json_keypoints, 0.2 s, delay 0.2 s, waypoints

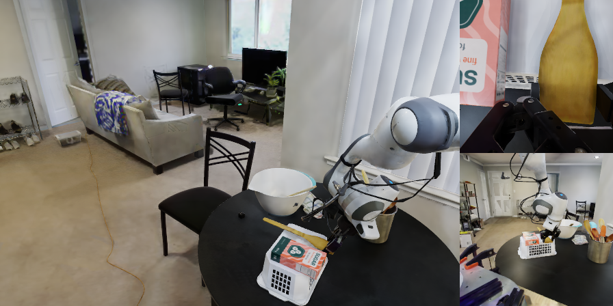R 623 -51 128, 31 30 -90, 68 -73 -1, 60. Camera -114 534 904, 87 -25 -41, -28 -96 -1
{"arm": {"points": [585.9, -87.7, 236.0, 595.2, -22.0, 128.2, 650.3, -80.6, 127.3]}}

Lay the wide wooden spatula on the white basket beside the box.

{"arm": {"points": [585.1, -89.0, 224.8, 608.6, -40.3, 115.8, 635.8, -70.0, 115.8]}}
